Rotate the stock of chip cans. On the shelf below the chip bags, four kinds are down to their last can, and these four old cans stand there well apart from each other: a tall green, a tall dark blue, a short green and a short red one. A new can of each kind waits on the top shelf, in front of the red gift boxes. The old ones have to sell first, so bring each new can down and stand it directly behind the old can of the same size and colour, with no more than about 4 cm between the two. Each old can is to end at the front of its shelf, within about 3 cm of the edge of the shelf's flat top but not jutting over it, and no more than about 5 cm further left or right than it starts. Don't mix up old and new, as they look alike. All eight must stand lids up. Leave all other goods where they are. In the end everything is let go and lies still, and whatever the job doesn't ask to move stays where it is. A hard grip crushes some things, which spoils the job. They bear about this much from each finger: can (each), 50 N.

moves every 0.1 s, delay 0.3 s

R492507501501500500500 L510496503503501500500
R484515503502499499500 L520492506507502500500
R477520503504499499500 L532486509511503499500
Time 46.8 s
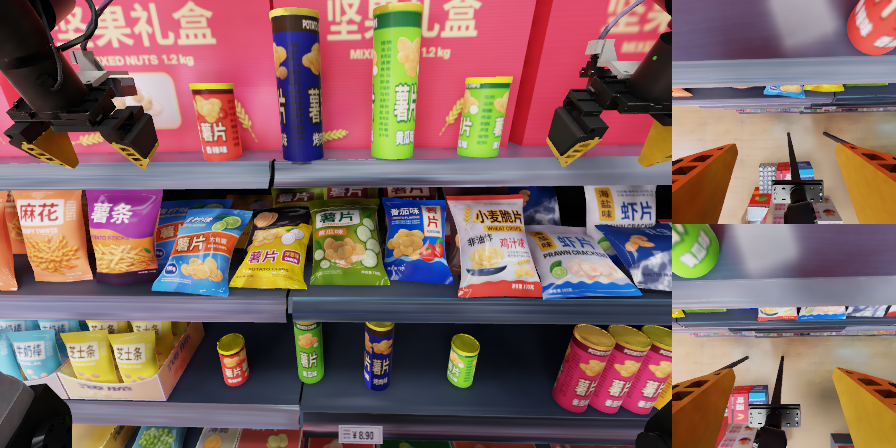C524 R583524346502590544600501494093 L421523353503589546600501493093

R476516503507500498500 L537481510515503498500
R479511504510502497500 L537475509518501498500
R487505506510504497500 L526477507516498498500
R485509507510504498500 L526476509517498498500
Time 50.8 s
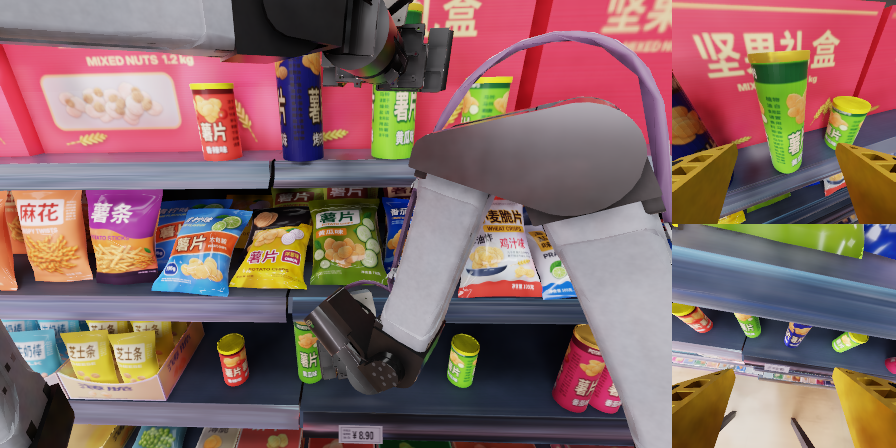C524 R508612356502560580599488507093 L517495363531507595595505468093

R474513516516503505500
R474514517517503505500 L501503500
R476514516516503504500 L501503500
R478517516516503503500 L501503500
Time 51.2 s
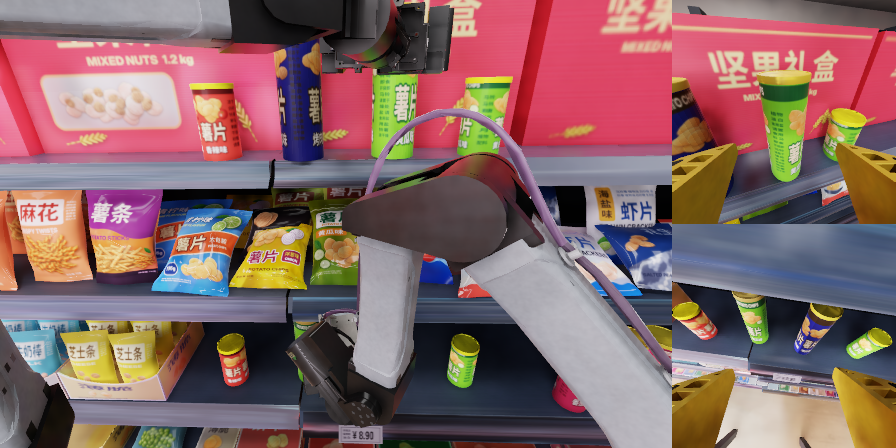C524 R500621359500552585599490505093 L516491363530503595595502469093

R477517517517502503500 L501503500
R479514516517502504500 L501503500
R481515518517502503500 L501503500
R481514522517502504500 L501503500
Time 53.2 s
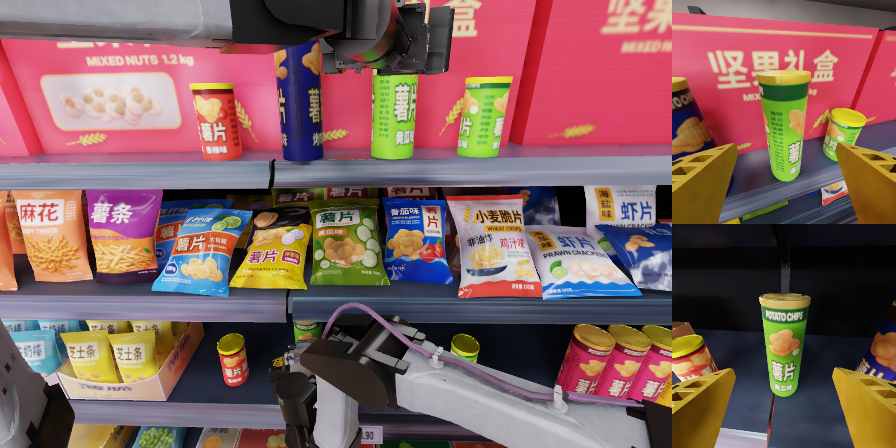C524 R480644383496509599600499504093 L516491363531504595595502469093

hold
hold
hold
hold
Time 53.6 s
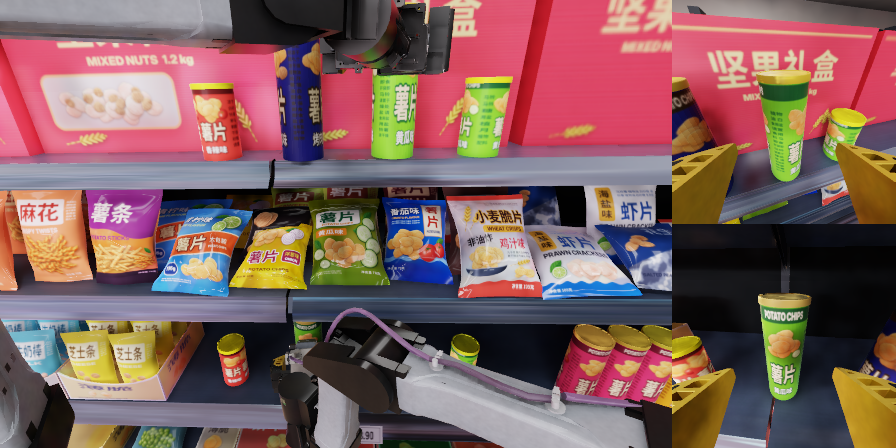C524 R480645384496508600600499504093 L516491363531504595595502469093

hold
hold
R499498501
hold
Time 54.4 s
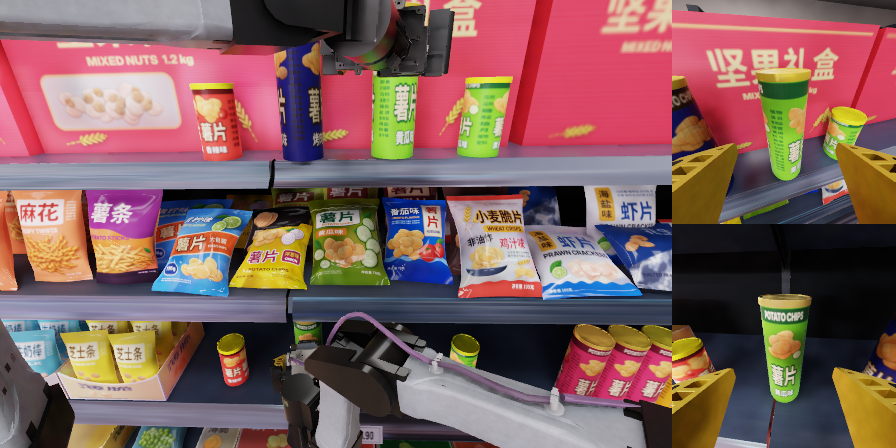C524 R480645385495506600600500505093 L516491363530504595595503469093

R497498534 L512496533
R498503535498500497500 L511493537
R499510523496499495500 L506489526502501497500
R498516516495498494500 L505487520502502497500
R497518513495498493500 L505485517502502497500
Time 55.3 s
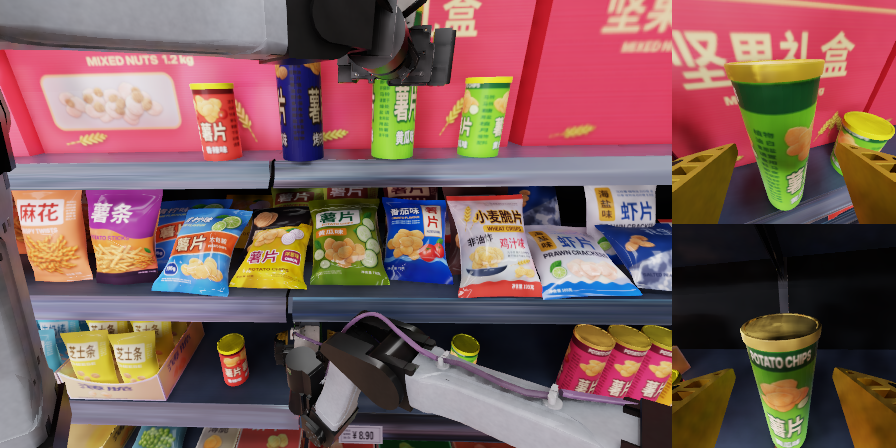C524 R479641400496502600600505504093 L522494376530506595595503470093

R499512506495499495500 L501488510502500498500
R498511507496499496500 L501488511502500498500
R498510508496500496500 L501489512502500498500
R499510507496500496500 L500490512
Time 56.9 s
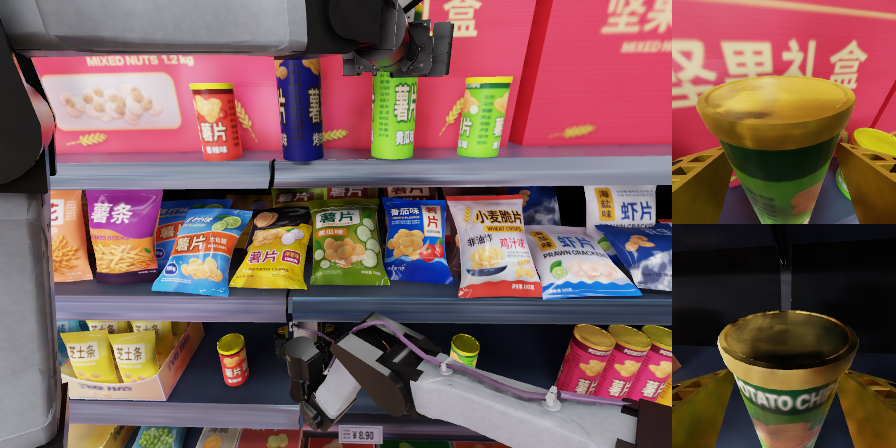C524 R478644407496505600600502504093 L523491383531504595595502469093

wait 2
R500500499500500500493 L500499499500500499493
R501500499500500500493 L500499499500500499493
R501500500500500500487 L499499500500500499487
R501500500500500500487 L499499500500500500487
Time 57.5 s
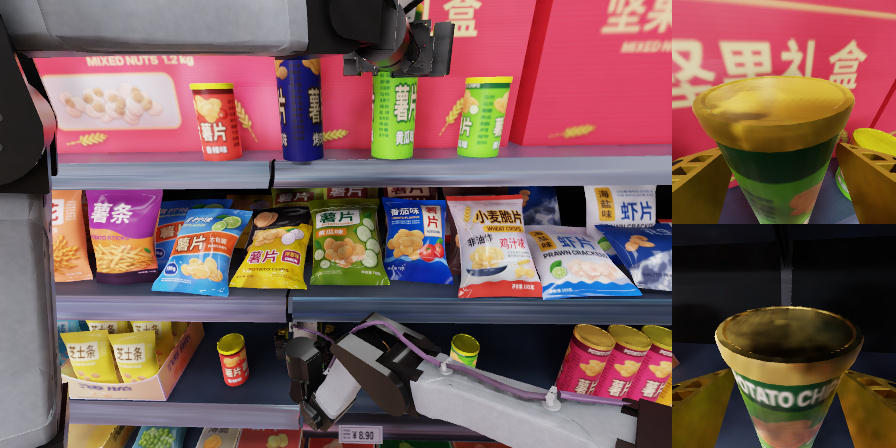C524 R478644407496506600600501504092 L523491383531504595595502469092

R500500499500500500487 L500500500500500500487
R500500499500500500487 L500500499500500500487
R500501499500500500487 L500500499500500500487
R501500500500500500487 L500500499500500500487
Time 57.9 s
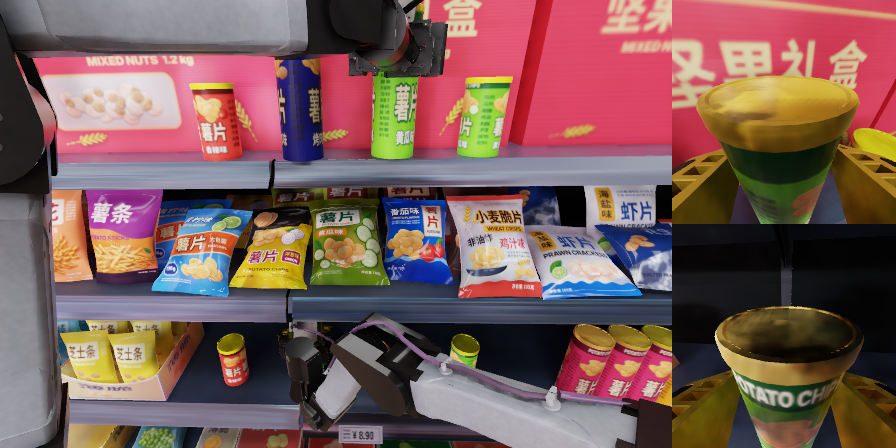C524 R478644407496506600600501504074 L523491383531504595595502469075

R501500500500500500493 L500501499500500500493
R501500500500500500493 L500501499500500500493
R500501499500500500493 L500500499500500500493
hold
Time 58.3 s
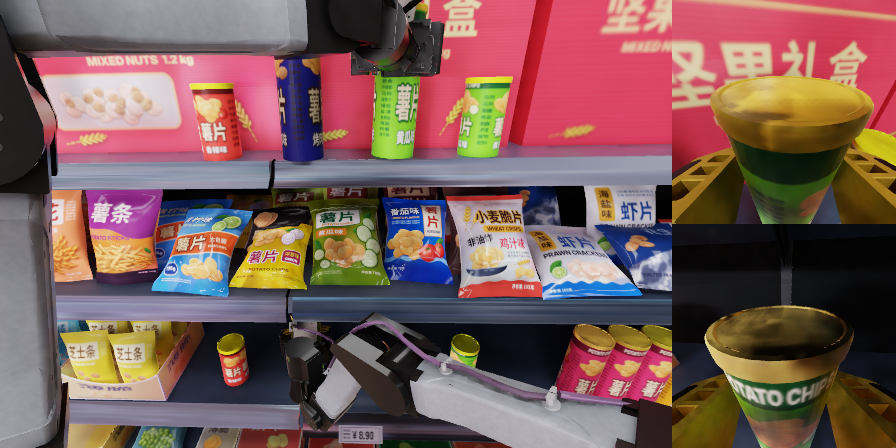C524 R478644407496506600600501504069 L523491383531504595595502469069

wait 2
R501488500
R501476500
R499470501
R495465505
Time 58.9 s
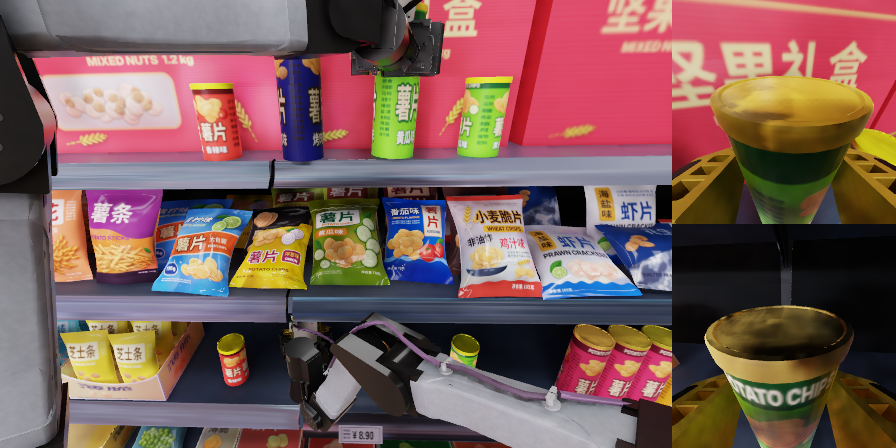C524 R478644406496505600600501504069 L523491383531504595595502469069

R497464499504504502490
R501464492507507504490
R506463481509511506490
R508463471510514507490
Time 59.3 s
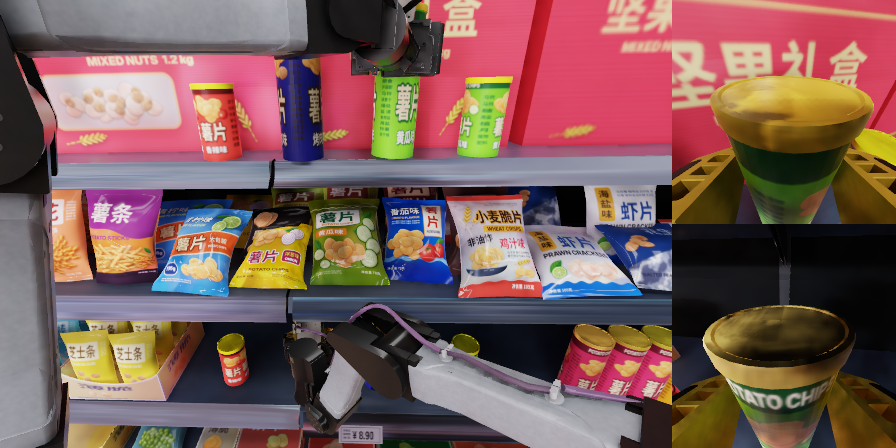C524 R481644404495509599600499505069 L523491383531504595595502469069

R508462465511516507490
R505461474510514508490
R507460474508515508490
R509460473506515508490
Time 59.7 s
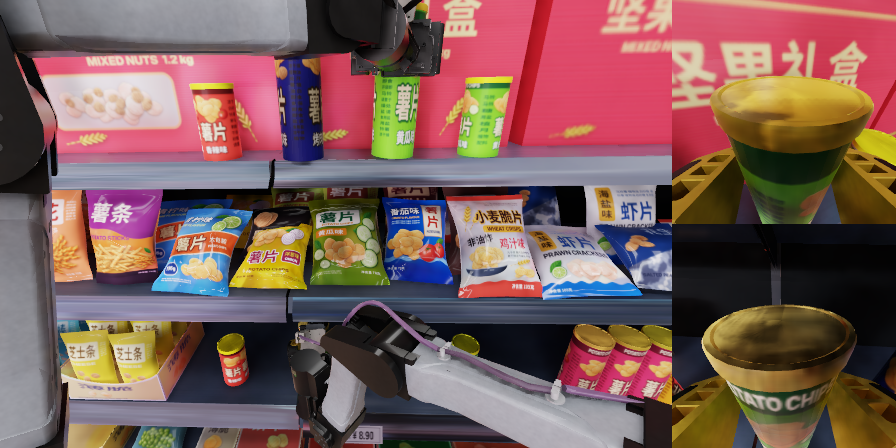C524 R485644395501507600600497499069 L523491383531504595595502469069

R507459476506514508490
R508458479505514509490 L500488500
R511457482505515510490 L500476500
R522457486505517511490 L500472500
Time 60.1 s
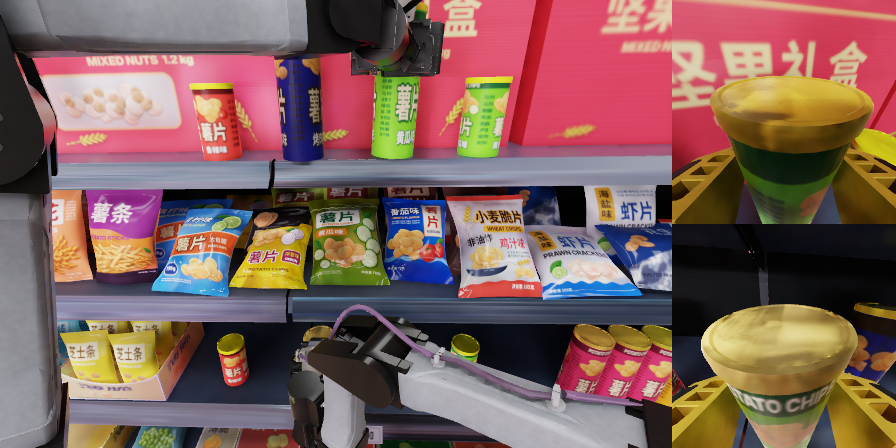C524 R489644383511506599599495489069 L523491383531504595595502469069

R527457489506518513490 L500472500
R532460491506518514490 L499478500
R523464495507515514490 L501486501
R524466499507514514490 L500488497
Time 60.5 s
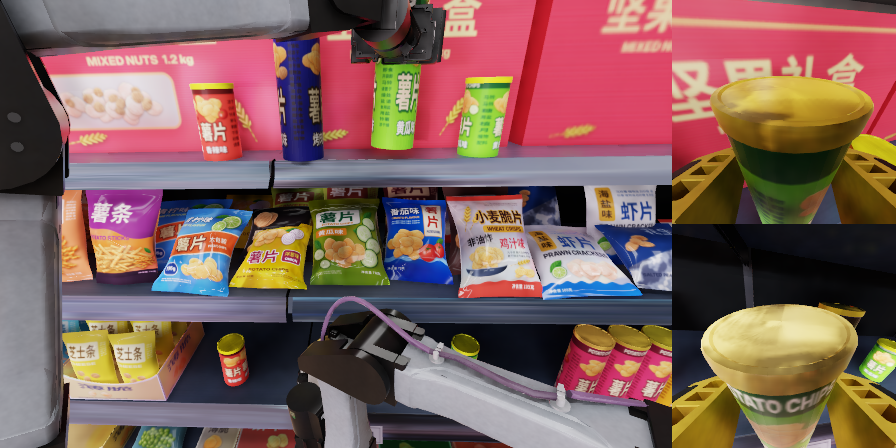C524 R497642375521508597597489480069 L523486383531505595595503469069

R528469501507514514490 L498488493501499498490
R536470501507515512490 L496484490502498497490
R529471504507514512490 L495482490503498497490
R529473504507514511490 L488480477503496496490
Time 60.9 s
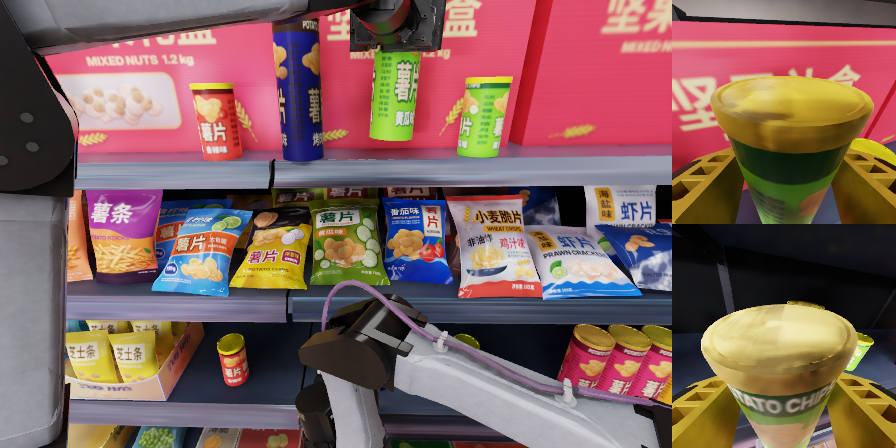C524 R507640370531510595595490470069 L523484383531507595595504469069

R530474503507514511490 L480480466504494495490
R535475502507514510490 L472479456504493494490
R529477503507513509490 L470471461505493492490
R531479502506514508490 L467466466507492489490
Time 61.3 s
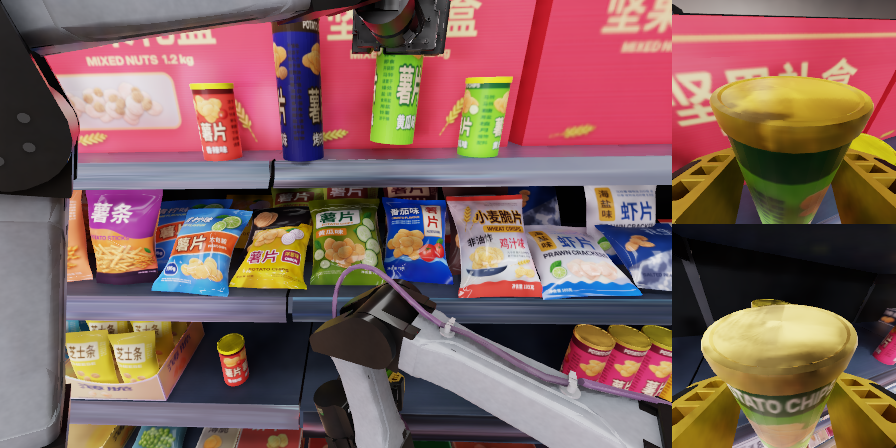C524 R519638368539511591592491462069 L524486380530509595595506469069

R532478501507514508490 L466470471507490489490
R537478501506515508490 L468481469506490490490
R531479502507514506490 L475481475505492490490
R532481500506514506490 L475486478505492490490
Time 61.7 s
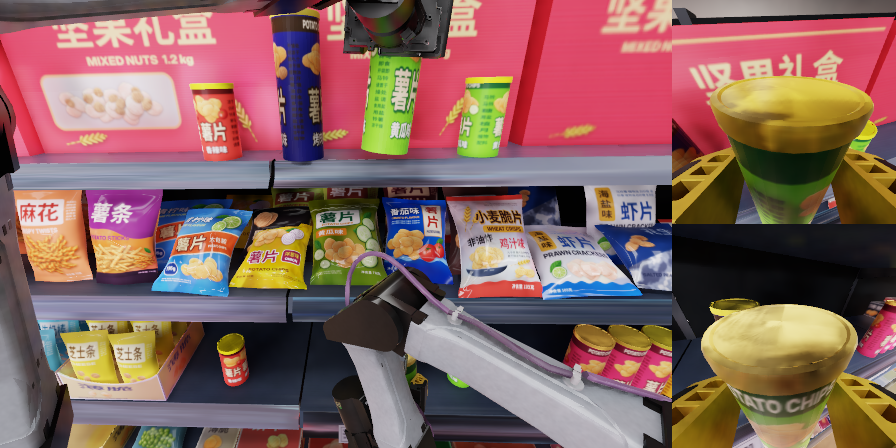C524 R531638367547514587588493454069 L519487369527509596596509472069

R533482498506514505490 L473490481504491489490
R538482497506516505490 L471497479504490490490
R531483499506514504490 L475492482504491489490
R532483498507515504490 L475498485504491488490
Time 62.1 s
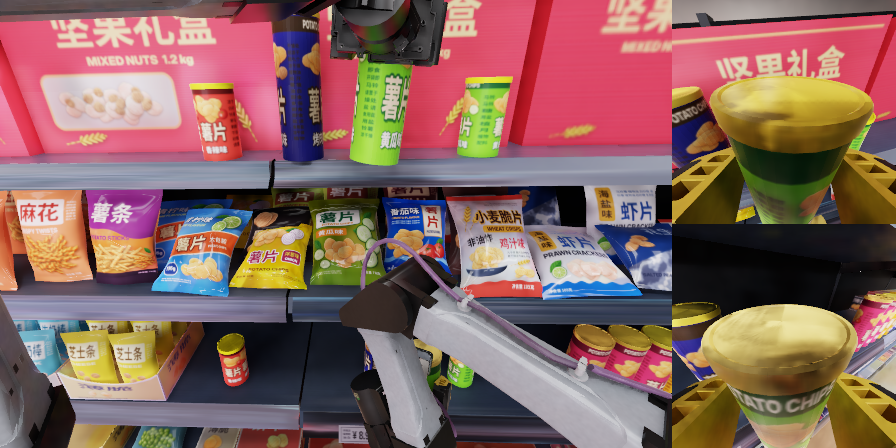C524 R542638365555516582584495445069 L515490361523508597597510477069

R533482496507515504490 L474505488504490488490
R539482494506516504490 L472516487503489488490
R533482496506515503490 L476508489504491488490
R529483496506514503490 L478508492504491488490
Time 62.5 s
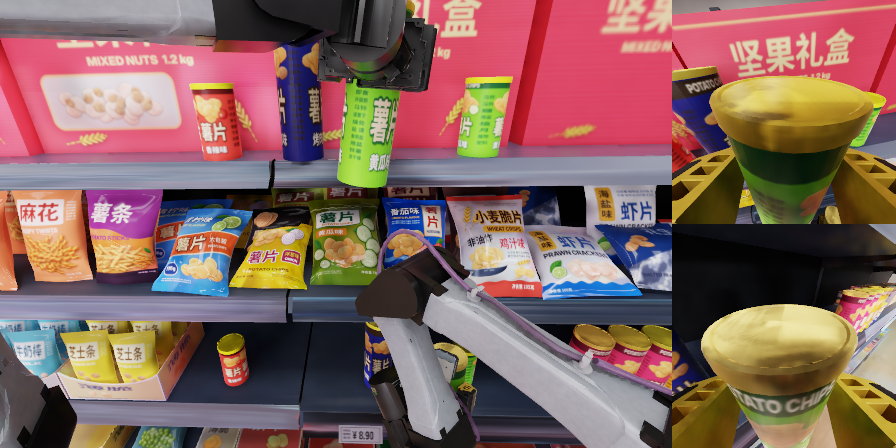C524 R554638362563518576577496437069 L511496357517508598598511482069

R526483496505512503490 L478509493504491487490
R529483495505513503490 L476515493504490487490
R523484497505511502490 L480509494504491488490
R514486501505508502490 L481510495504491488490
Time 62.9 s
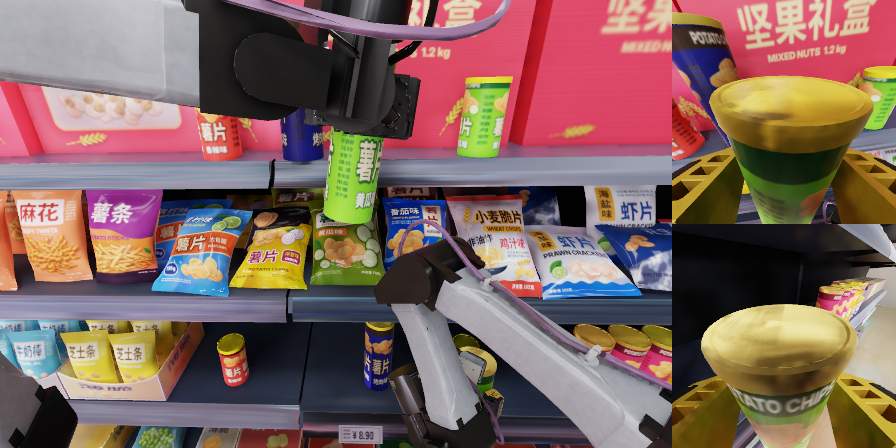C524 R565638359571520567569496428069 L506508355511509599598512488069

R503486504505505501490 L481511496504491487490
R498485506505503501490 L480520495503491488490
R498485507506503500490 L483514496503492489490
R498485506506503500490 L484514496504492489490
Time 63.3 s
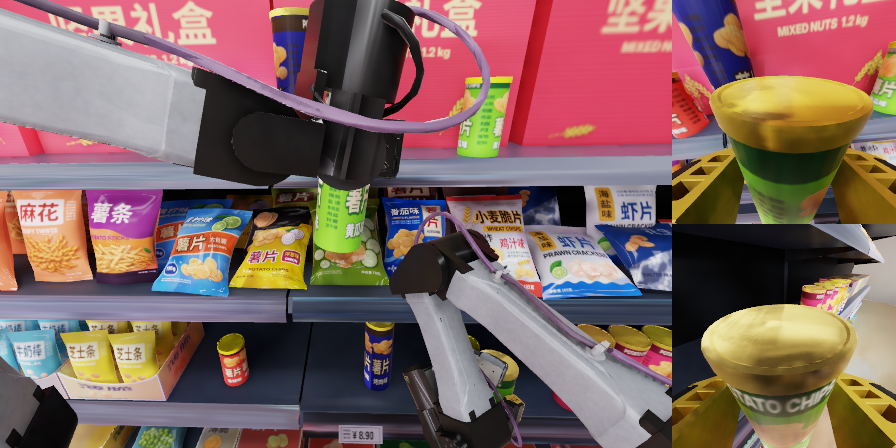C524 R573637356576522561563497422069 L502519354505509599599512494069

R498485506505503500490 L485517497504492489490
R498486506505503500490 L484526497503492490490
R500489503504503499490 L487521498503492491490
R502494498502503498490 L489524499503492492490
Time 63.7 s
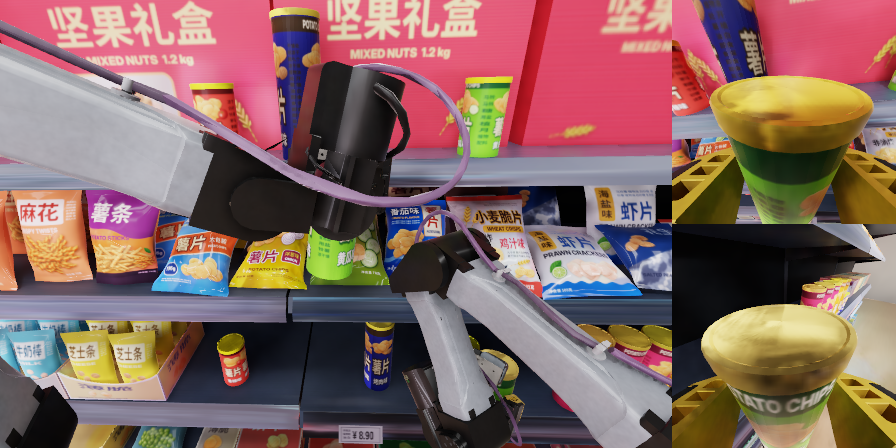C524 R573637356576522561563498422069 L499529353500509600599511499069

R503499496500502497490 L490529500503492493490
R502500497 L488536500502492494490
R501500498 L489529500502492494490
L489527500502492493490
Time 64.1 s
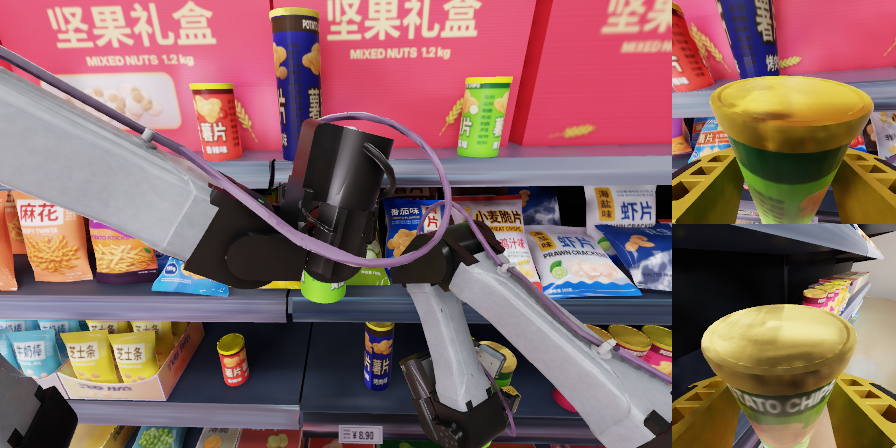C524 R572633358577520561562502421069 L495539353497509600600509503069

L489528500503492492490
L488535500503492493490
L489530500503492495490
L490529500503493494490
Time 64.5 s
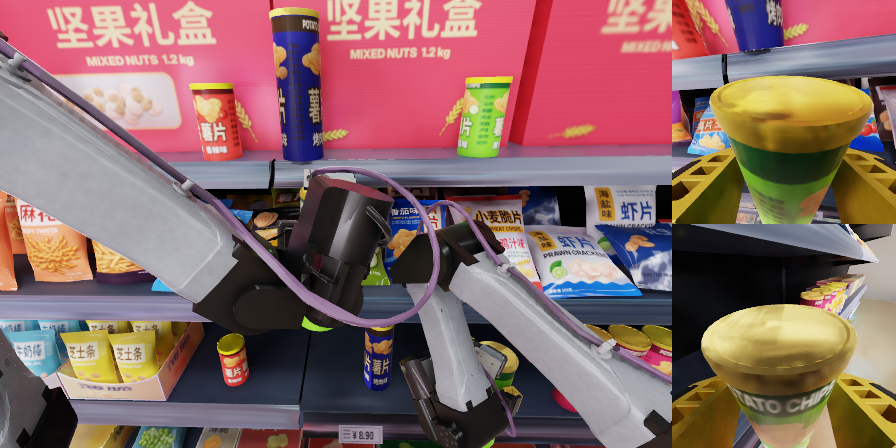C524 R572633358578519560561502420069 L493551352494510599599509506069

L491528501503492492490
L490535501503492493490
L490530501503492495490
R500502499 L489530501503492495490
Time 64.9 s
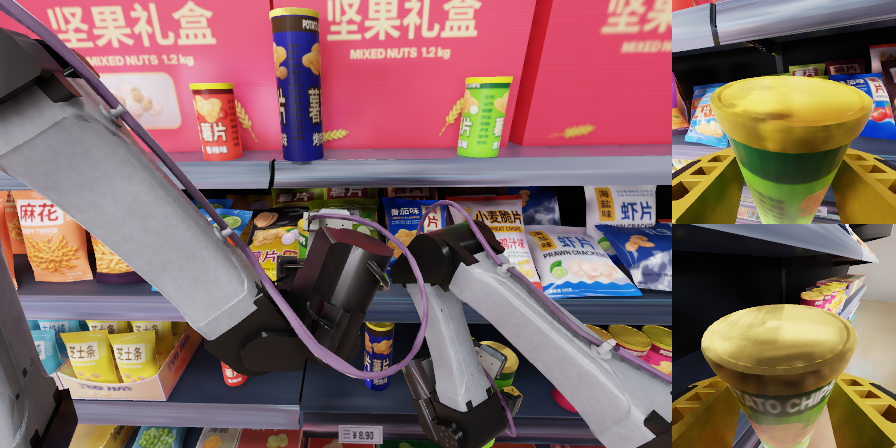C524 R572633358578519560561501420069 L492563352491511599599510508069

R500502499 L490530502504492494490
R500502499 L490536502504492494490
R501502499 L489530502503492495490
R501502499 L489529503504492494490
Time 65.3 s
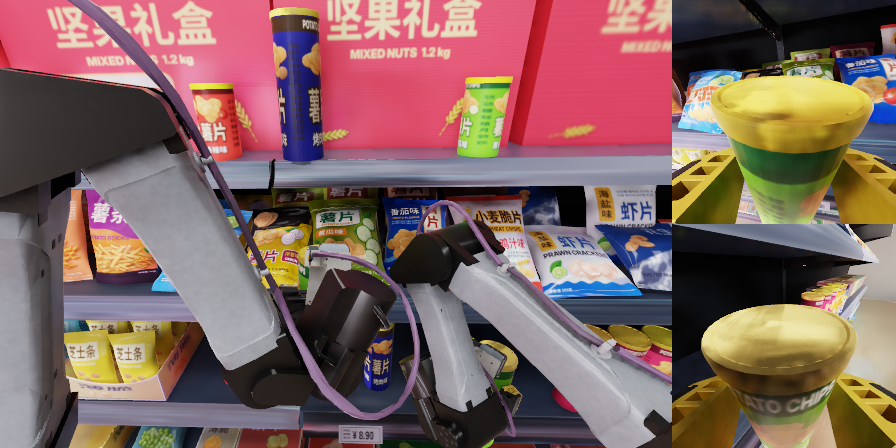C524 R572633358578519560561502421069 L491576352489512599599511510069

L490528504504492493490
L491536504504492495490
L494528504504492495490
L497526506505492493490
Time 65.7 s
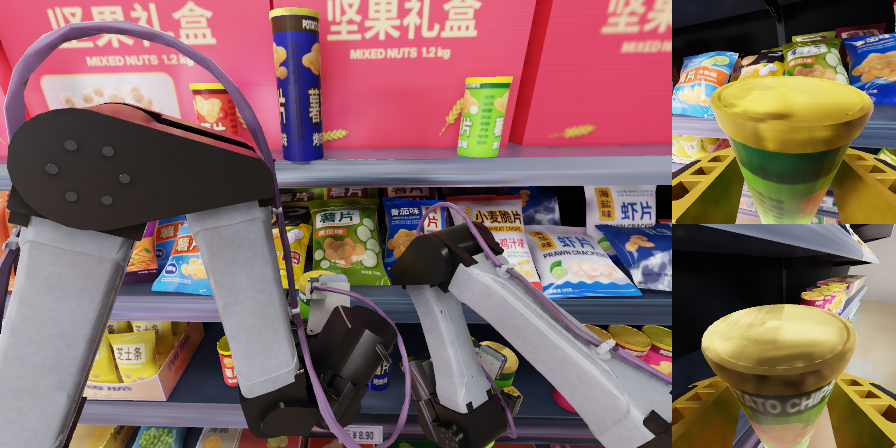C524 R572633358578519560561501421069 L490588352487513598599511511069

L497527508506492492490
L495534508506492494490
L492529506505492496490
L492527509505492495490
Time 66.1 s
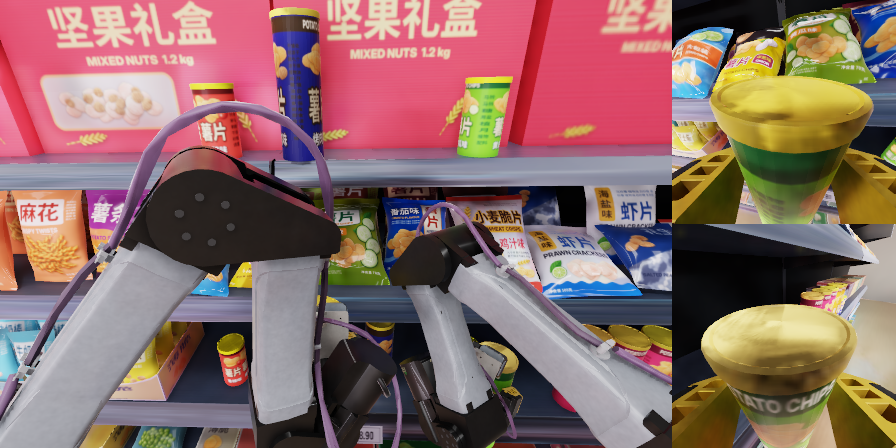C524 R572633358578519560561501421069 L490601352486515598599511513069

L494526512506492494490
L493534515506491495490
L491529511504492497490
L491527515504492498490
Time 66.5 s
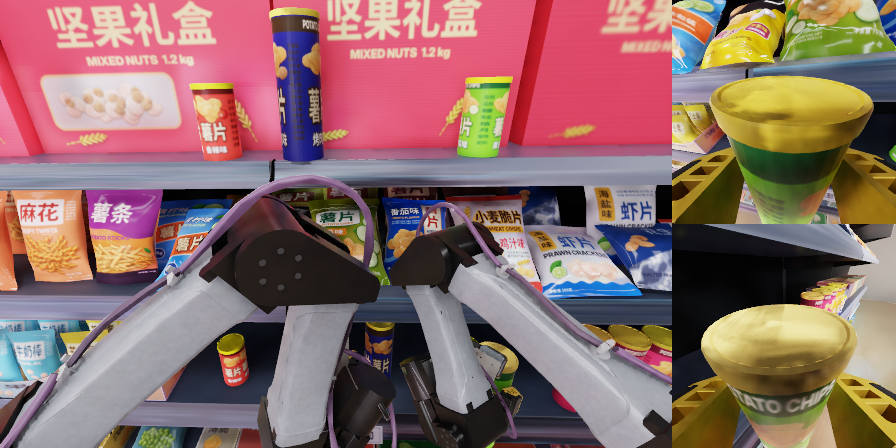C524 R572633358578519560561501421069 L490612354484515598598511514069

L493525520504493498490
L494531525504493498490
L491531530503493500490
L493526534502494500490
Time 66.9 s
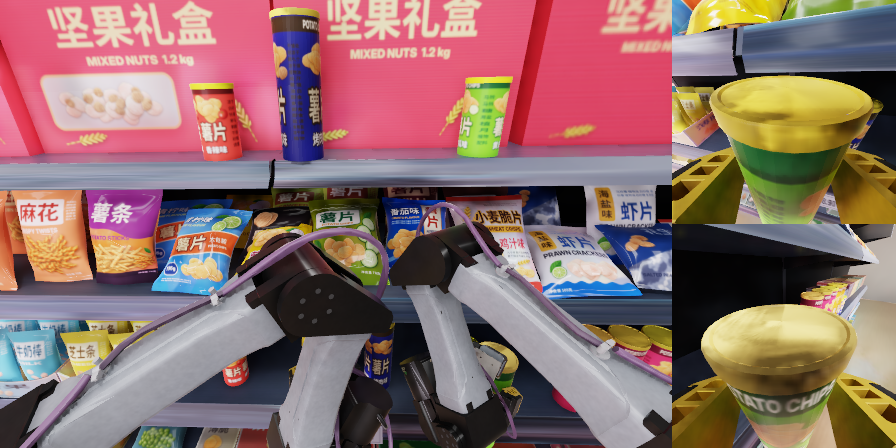C524 R572633358578519560561501421069 L490624359480513597598506519069

L496518530502496499490
L496513533502497500490
L495512536502498500490
L494513541502498501490
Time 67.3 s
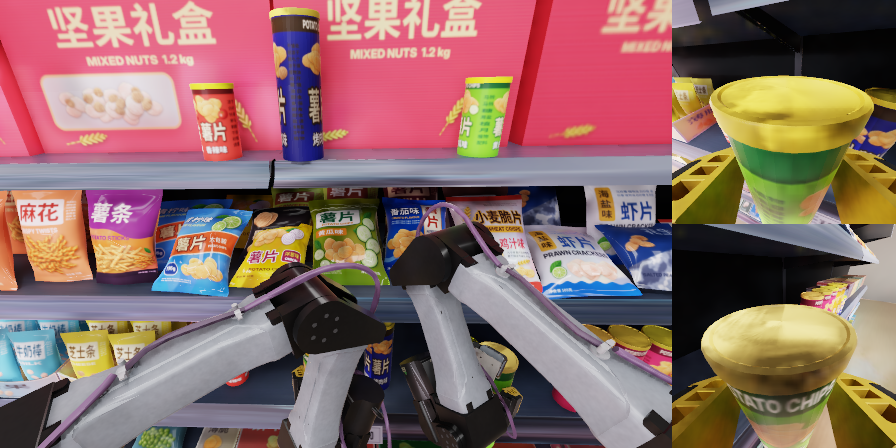C524 R572633358578519560561501421069 L488634369474511596596504526069

L494510533
L494508533502499502490
L495506535502500502490
L495505541503501501490
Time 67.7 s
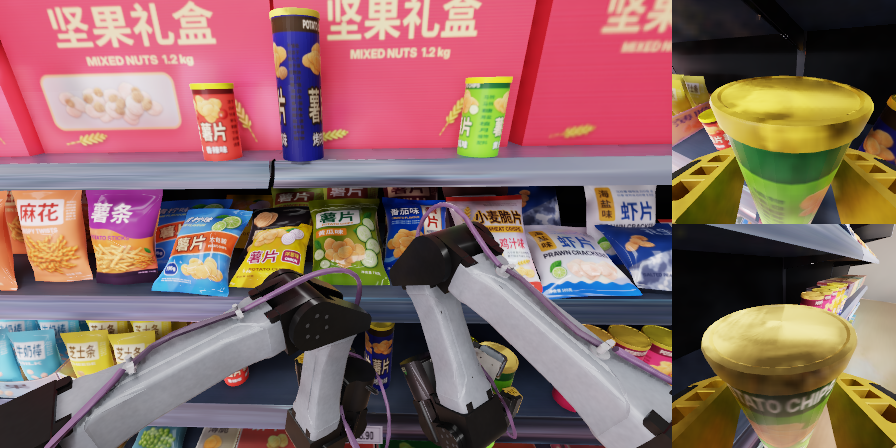C524 R572633358578519560561501421069 L488637381470509595595502530069

L492504534
L491505534
L492507535501502502490
L493509538501502503490
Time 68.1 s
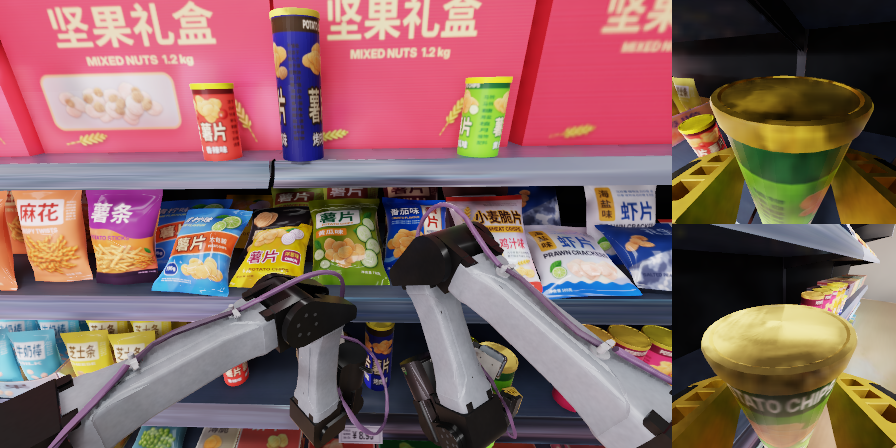C524 R572633358578519560561501421069 L486638392469507595595501531069

L492509534500502504490
L492510528498502504490
L495511522497503504490
L497510520498503503490
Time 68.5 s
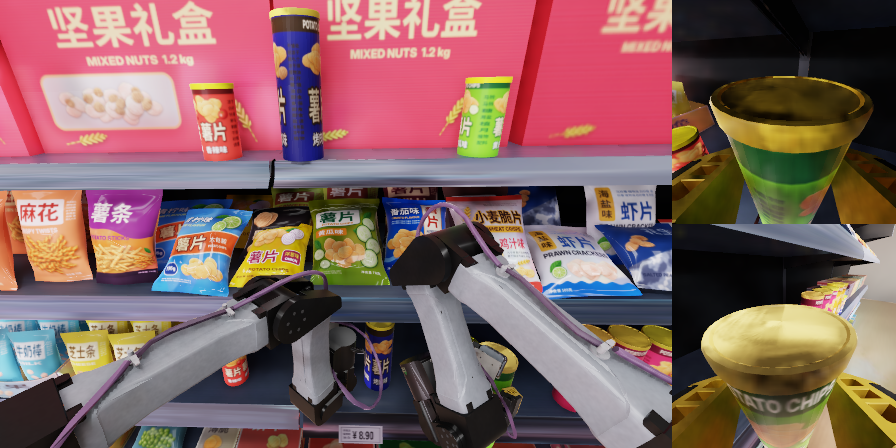C524 R572633358578519560561501421069 L484637404468503595595498532069

L497510517498503503490
L497512513498502503490
L497514510498502502490
L497514507
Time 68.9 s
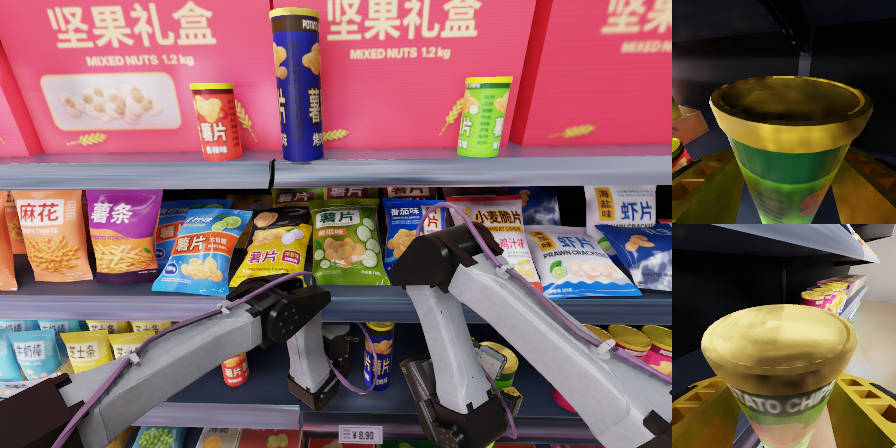C524 R572633358578519560561501421069 L482638411469503595595500531069

L498515504
L497515503
L498512502
L497511502
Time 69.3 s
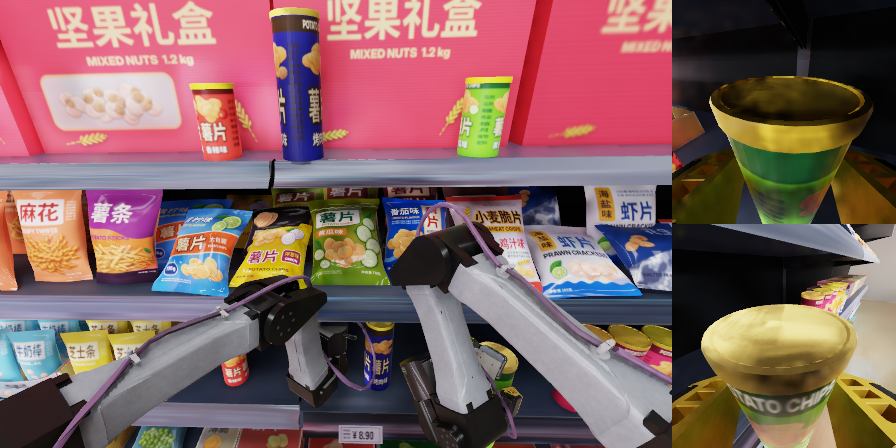C524 R572633358578519560561501421069 L482640414470504595595502530069

L497509502
L497507503
L497506502
L497505502
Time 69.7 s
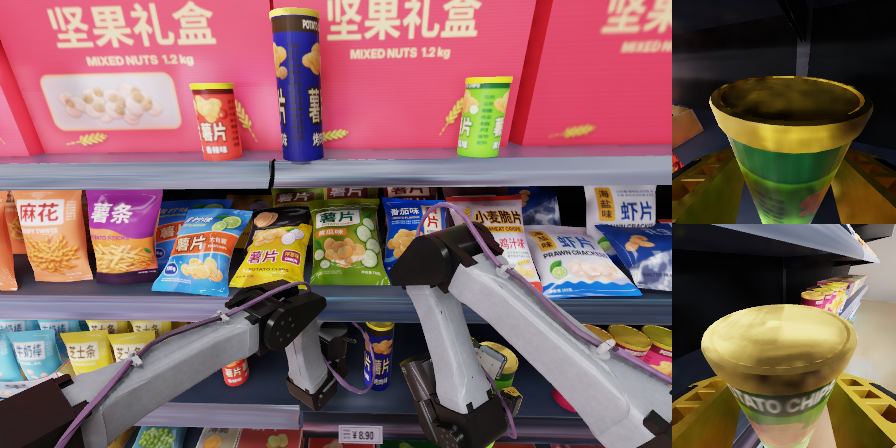C524 R572633358578519560561501421069 L482643414471505595596503529069

L497505502
L497505502
L497504501
L498503501
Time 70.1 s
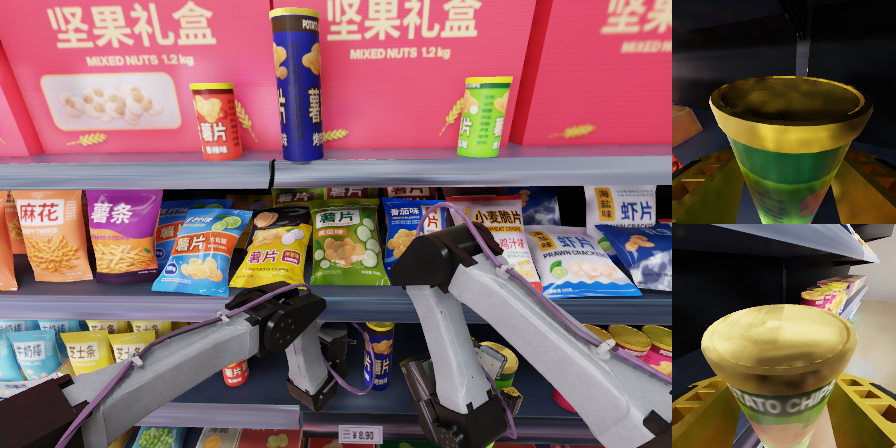C524 R572633358578519560561501421069 L482643414471505596596502529069

hold
hold
hold
hold
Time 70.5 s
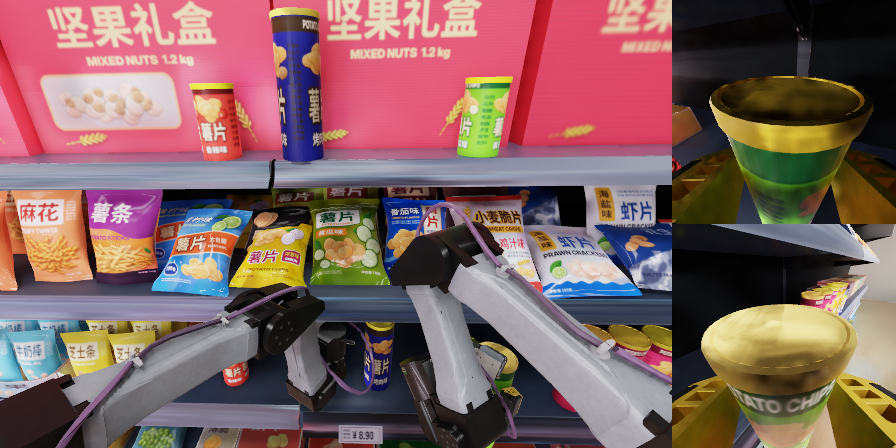C524 R572633358578519560561501421069 L481644415471504596596502529069

L500503499500500501525
L500505499500500501525
L500505499500500501517
L498506498
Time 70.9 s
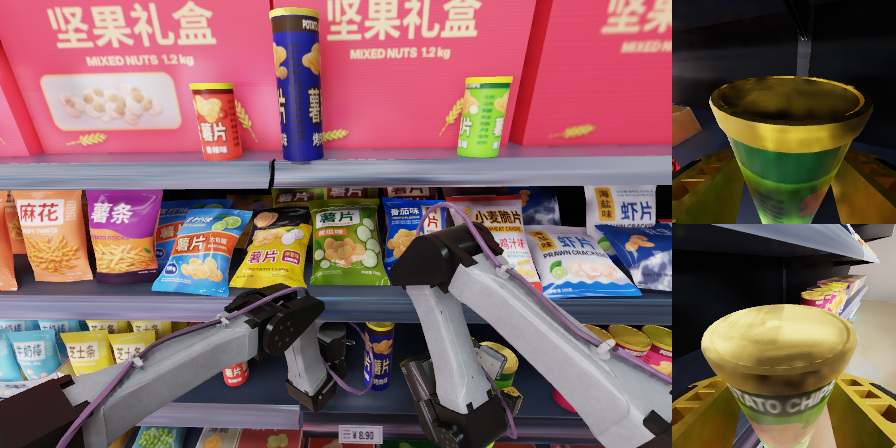C524 R572633358578519560561501421069 L481644415471504596596502529069

L498505497
L499503498
L499503498
L499503498
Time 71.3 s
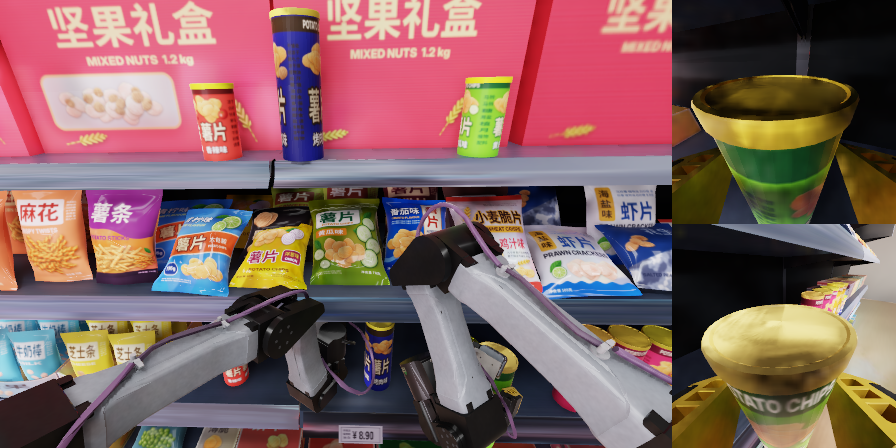C524 R572633358578519560561501421069 L481644415471503596596503529092

L508501486500501500500
L517498475500503500500
L518497473
L521494465
L521485463503499497500
L514481469504496497500
